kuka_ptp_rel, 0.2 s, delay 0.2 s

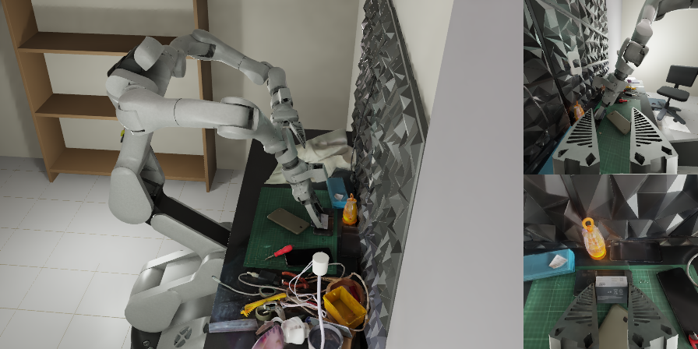R joints 34 -20 -133 -104 159 8 -49, 565 -37 38, 43 -1 -90, -2 -100 0, 71. L joints 73 88 17 -107 -65 -7 -53, 449 138 218, 24 -91 -35, -97 -26 0, 85. Camera 525 -1549 1244, -9 82 -56, 99 11 0

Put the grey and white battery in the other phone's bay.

R: PTP_REL {A1 -0.54, A2 0.63, A3 0.03, A4 1.68, A5 0.05, A6 -0.70, A7 0.46}
R: GRIP(59.9)
L: GRIP(85.9)
